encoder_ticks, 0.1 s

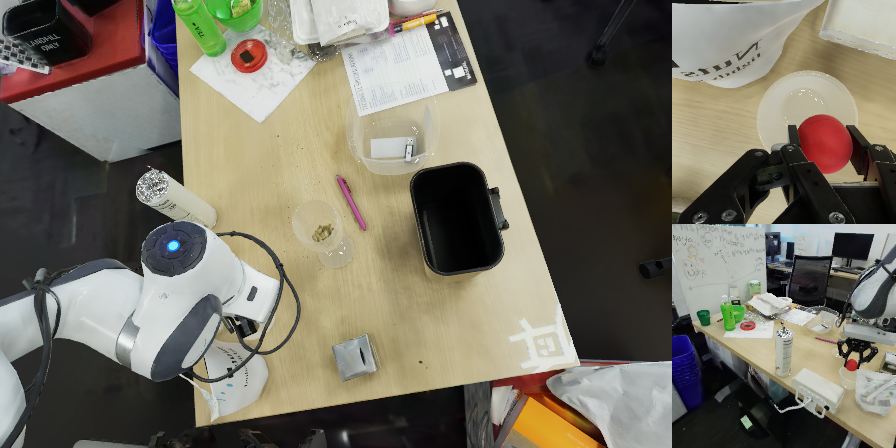R joints 13 21 -11 -140 26 152 39, 449 11 95, -10 13 -99, 89 46 -3, 41. Camera 386 -284 825, 29 17 -94, 3 -99 -17
2190,2285,1919,455,2349,3773,2495,41

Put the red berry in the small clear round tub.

2168,2301,1950,439,2391,3806,2438,0
